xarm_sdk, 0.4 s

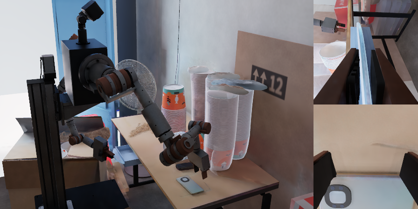R 446 -390 58, 22 2 -97, 10 -100 0, 65. L 104 126 -34, 50 -85 -15, -9 12 -99, 9. Camera -334 -1717 992, 35 87 -34, 93 -37 0
right.set_servo_cartesian([445.8, -389.7, 58.0, 179.9, -12.9, 5.5])
right.set_gripper_position(765)
left.set_servo_cartesian([103.9, 126.1, -34.3, -98.5, -0.9, -149.5])
left.set_gripper_position(110)

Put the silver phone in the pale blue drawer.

right.set_servo_cartesian([443.7, -389.4, 35.0, 179.7, -13.0, 5.6])
right.set_gripper_position(773)
left.set_servo_cartesian([104.0, 126.1, -34.3, -98.5, -1.0, -149.5])
left.set_gripper_position(50)
